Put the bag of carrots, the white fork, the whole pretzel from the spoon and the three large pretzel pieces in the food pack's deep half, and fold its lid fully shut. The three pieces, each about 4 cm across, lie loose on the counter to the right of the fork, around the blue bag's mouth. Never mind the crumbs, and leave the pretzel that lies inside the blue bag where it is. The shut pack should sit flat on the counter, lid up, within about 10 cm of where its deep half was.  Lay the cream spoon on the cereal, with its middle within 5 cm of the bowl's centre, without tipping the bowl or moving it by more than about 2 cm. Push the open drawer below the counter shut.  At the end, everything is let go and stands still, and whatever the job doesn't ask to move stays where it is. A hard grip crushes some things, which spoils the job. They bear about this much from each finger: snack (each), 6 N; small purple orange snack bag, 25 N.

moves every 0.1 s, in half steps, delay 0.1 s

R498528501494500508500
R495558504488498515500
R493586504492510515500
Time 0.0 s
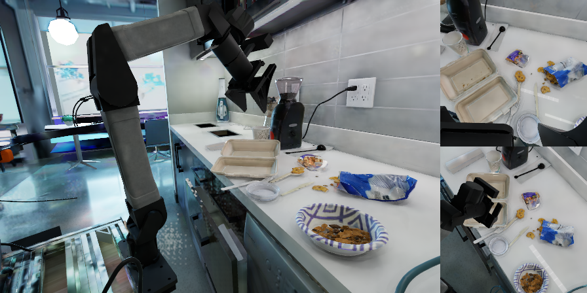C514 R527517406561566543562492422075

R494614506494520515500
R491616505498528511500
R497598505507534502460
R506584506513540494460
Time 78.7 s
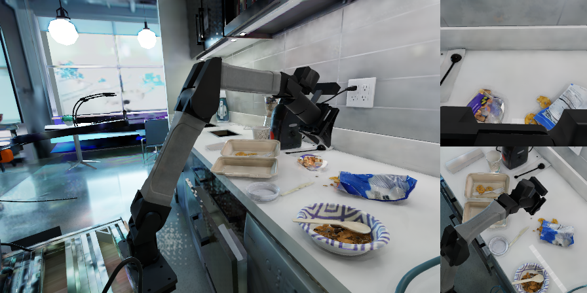C514 R587549420578557526536494407044

R534538470499510503500
R528526476500508500500
R521514482499506498500
R520514489499504498500
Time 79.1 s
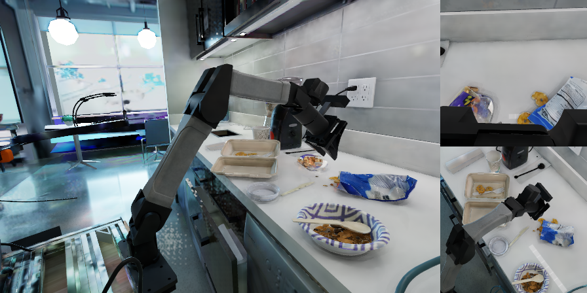C514 R589557417576561522534493406044

R520516489
R520514489500504500500
R519510487
R519508487
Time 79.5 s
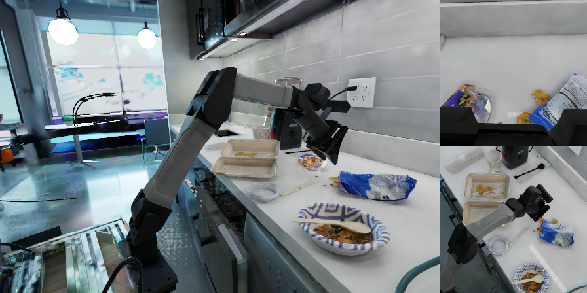C514 R590561417574563521533493406044

R515508487501504497500
R515510487500504500500
R513510487
R513508487
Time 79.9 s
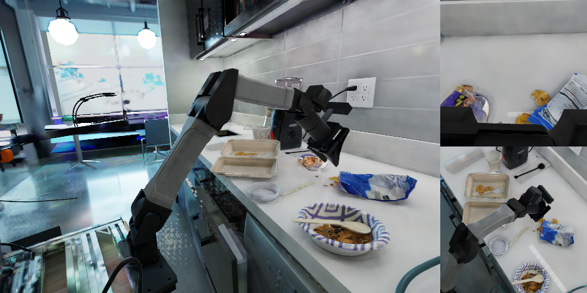C514 R591563417574564521533492406044

R511500488
R511494488
R511492488
R510494486
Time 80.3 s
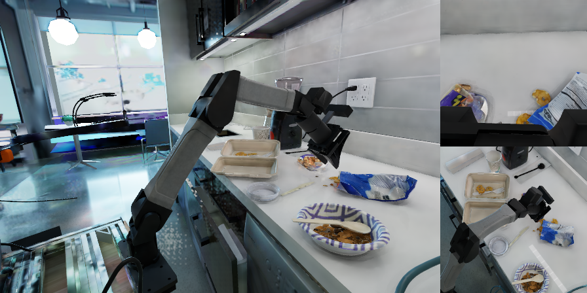C514 R591564417574564521533493406044

R509496489
R506496492
R504496499
R501496504
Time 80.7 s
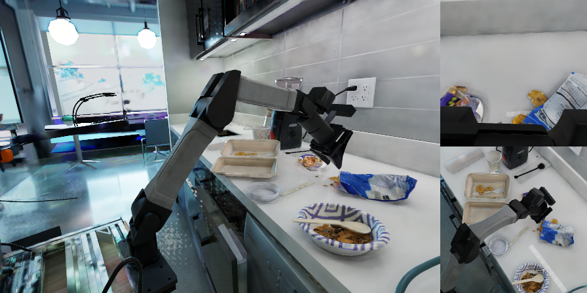C514 R592564415574564520531492405044

R501496504
R501496504
R501496504
R501498504
hold
R503512501500500500460
R502526499499500503460
R502538499497500505470
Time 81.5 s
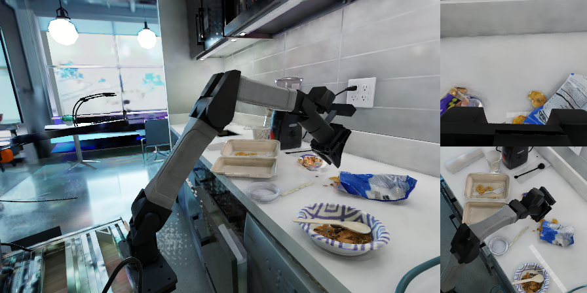C514 R593563415575563520531493405009

R497548499497500509492
R495550497495500510500
R493540498497500509500
R492528496496500508500
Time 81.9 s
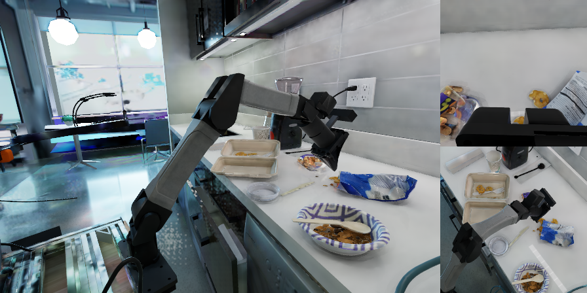C514 R593569415573565519531492405000

R492522496497500505500
R492522496497498505500
R492526496497498505500
R492528496496498508500
R492532496496498508500
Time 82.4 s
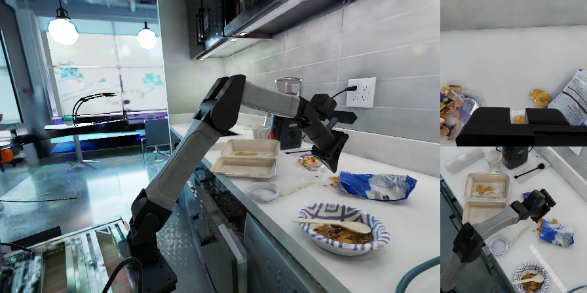C514 R593569415573565519531492405000

R492536496496498508500
R492530496496500508500
R492522496497498505500
R492518496497498505500
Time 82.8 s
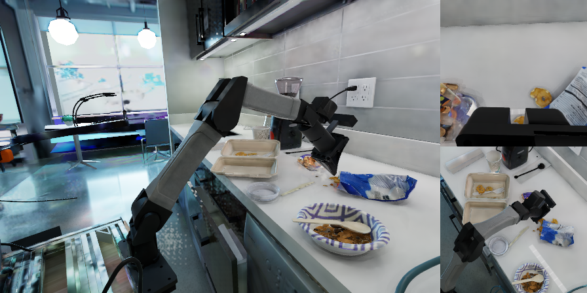C514 R593571415572566519532492405000

R492516496
R492516496
R492516496
R492516496
R492516496
R492516496
R492516496
R492514496
R492512496
